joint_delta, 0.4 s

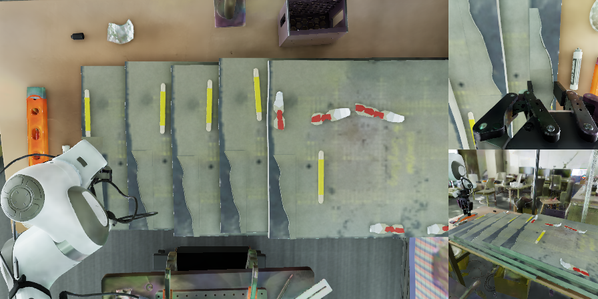R joints 21 20 10 -120 -6 140 37, 501 307 106, 0 1 -100, 3 100 1, 38. Camera 614 9 1046, -6 -1 -100, 2 -100 1

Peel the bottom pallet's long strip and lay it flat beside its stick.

R492604480658496437491462
